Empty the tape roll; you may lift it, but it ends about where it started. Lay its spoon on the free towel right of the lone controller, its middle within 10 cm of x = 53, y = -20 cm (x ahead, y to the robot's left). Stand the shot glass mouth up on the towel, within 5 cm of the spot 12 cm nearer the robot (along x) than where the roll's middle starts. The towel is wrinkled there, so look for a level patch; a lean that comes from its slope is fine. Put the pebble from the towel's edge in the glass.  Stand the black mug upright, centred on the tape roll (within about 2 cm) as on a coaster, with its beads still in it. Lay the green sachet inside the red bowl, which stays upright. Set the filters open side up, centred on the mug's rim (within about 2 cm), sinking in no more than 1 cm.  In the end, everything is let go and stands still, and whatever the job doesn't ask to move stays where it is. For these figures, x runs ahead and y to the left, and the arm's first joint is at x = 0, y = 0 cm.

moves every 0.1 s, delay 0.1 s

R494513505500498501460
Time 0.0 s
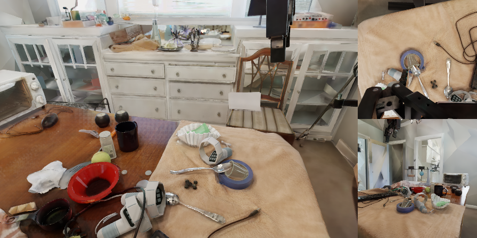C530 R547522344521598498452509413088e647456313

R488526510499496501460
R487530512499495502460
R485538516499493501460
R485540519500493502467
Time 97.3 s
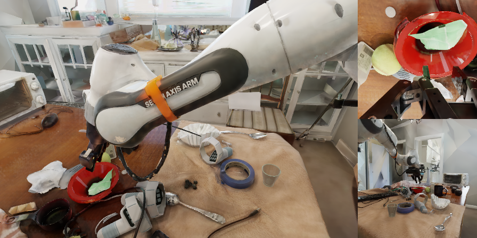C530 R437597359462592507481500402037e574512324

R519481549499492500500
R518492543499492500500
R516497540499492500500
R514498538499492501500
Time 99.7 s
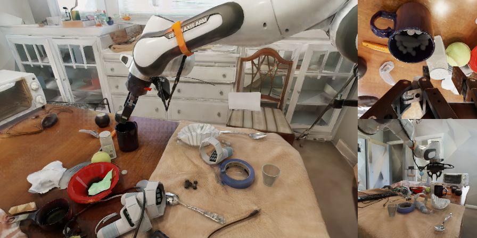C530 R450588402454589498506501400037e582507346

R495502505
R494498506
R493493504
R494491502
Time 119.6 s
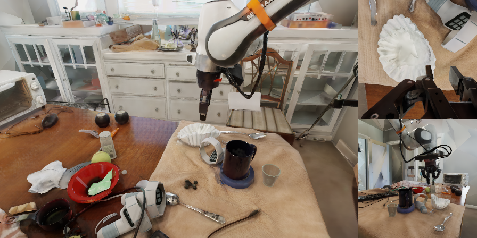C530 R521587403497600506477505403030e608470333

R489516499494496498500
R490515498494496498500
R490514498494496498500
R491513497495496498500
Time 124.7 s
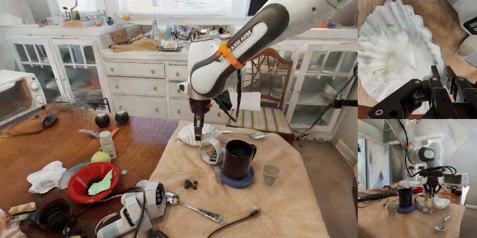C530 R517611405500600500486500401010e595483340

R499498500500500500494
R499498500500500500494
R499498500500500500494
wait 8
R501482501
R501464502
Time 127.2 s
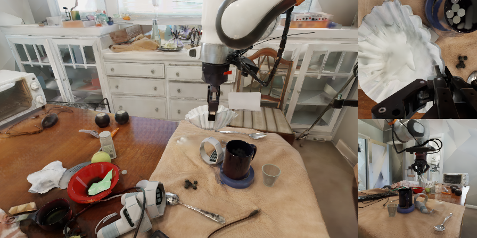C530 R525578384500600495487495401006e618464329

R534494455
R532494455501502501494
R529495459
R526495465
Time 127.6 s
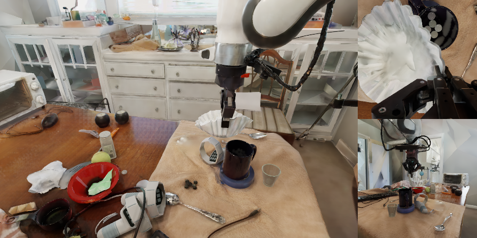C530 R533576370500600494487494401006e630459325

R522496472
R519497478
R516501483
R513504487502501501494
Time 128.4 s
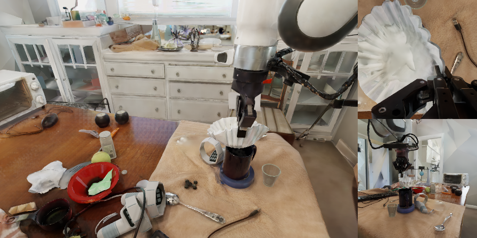C530 R540575358499600493487493401006e640457323

R507506493
R506504495
R505502498
R505501499
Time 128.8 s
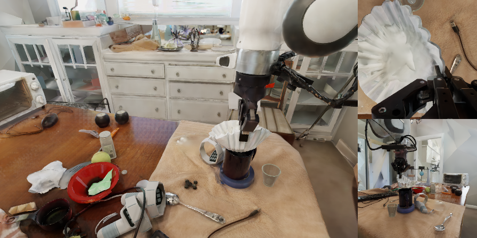C530 R541577356499600492487492401006e641457323

R504501500
R504501499
R503501499
hold
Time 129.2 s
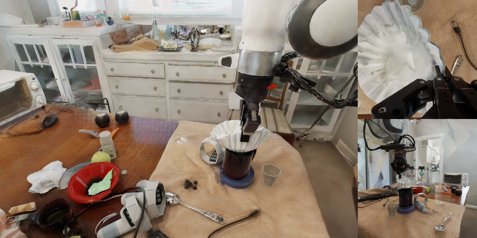C530 R542577356499600494486494401006e642457322

hold
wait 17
R499503501
R500506502
R500507502
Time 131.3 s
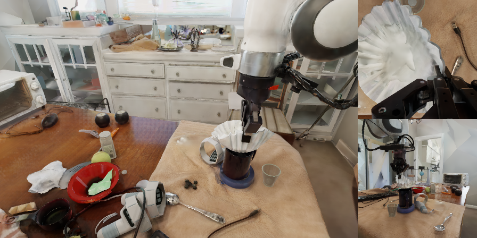C530 R543577356499600495486495401006e643457322

R500509502
R501510501
R501509501
R502507500
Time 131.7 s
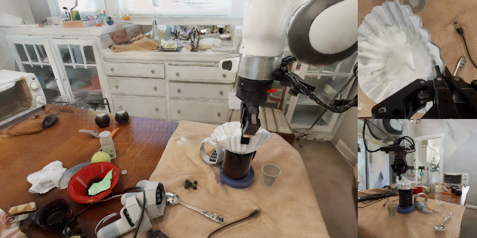C530 R542580356499600495485495401006e641457323

R502504499
R502502498
R502501498
R502501498
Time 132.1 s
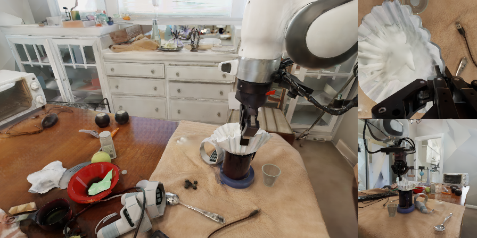C530 R542581357500600495485495401006e640457323

R502501498
R502501498
R502500498
R501499498
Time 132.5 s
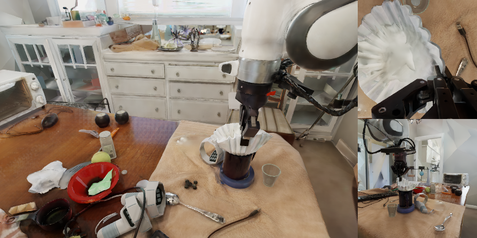C530 R543581357499600496486496401006e640457323

R501499498
R501499498
R501499498
R501500498
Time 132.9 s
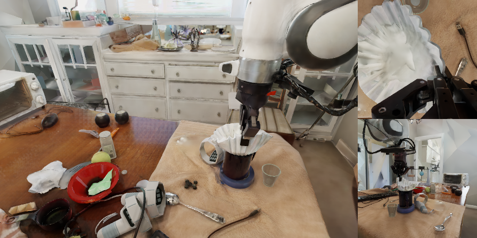C530 R543581357499600495486495401006e640457323

hold
hold
R500500500499500500529
R500500500499500500529
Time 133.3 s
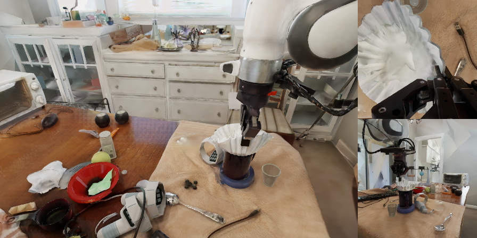C530 R543581356499600495486495401006e641457323

R500500500500500500527
R500499501500500500517
R499499501500500500507
hold
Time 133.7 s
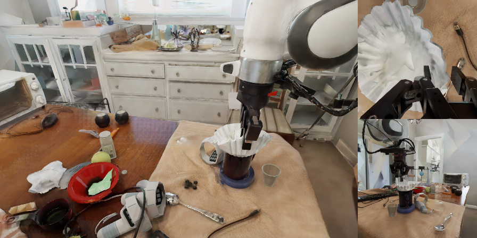C530 R543581356499600494486494401035e641457323

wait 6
R499482501
R500465501
R501447501
R503434500
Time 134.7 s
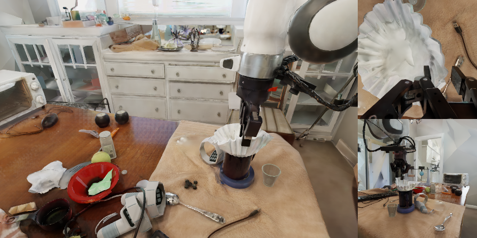C530 R542577356497600493486493401035e643457322

R504449501
R505469501502501498500
R506489501502502497500
R505501501503502496500
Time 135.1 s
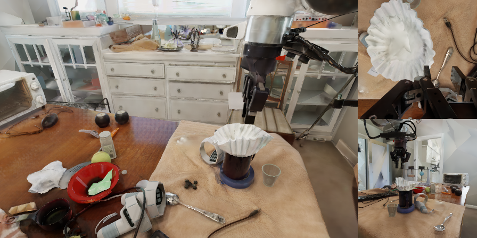C530 R542562356495600492487491401035e651456322

R505504501503502495500
R504504501503502495500
R503503501502501496500
R500502501
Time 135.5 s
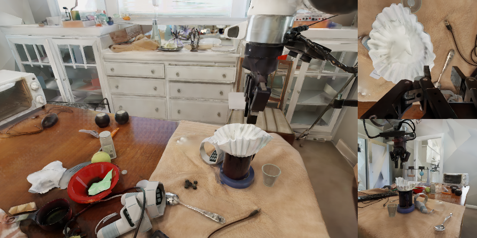C530 R543562356497600493486493401035e651456322

R499501502
R498499503
R499499502
R499499502
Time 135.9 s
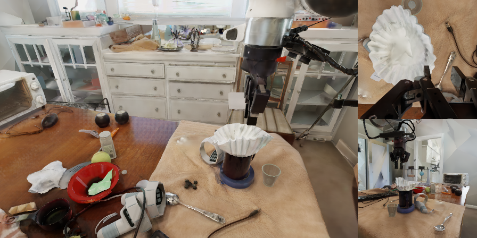C530 R543562356499600494486494401035e650456321

hold
hold
hold
hold
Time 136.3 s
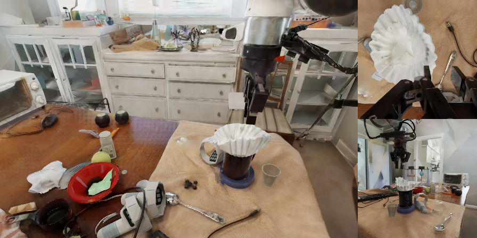C530 R543562357499600494485494401035e650456321

hold
hold
hold
hold
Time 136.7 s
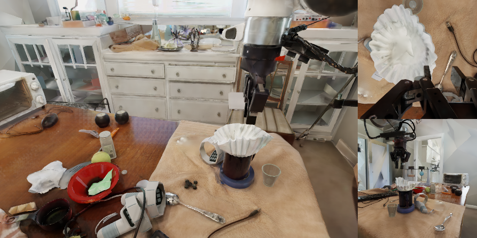C530 R543562357499600494485494401035e650456321

hold
hold
hold
hold
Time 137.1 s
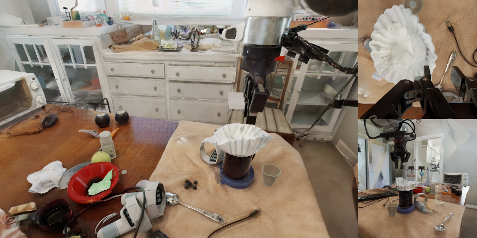C530 R543562357499600494485494401035e650456321

hold
hold
hold
hold
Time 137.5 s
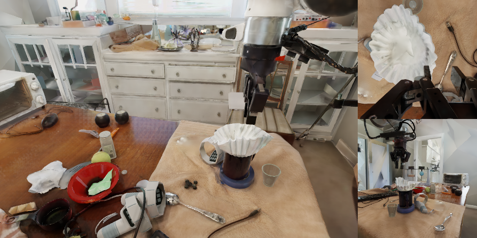C530 R543562357499600494485494401035e650456321

done
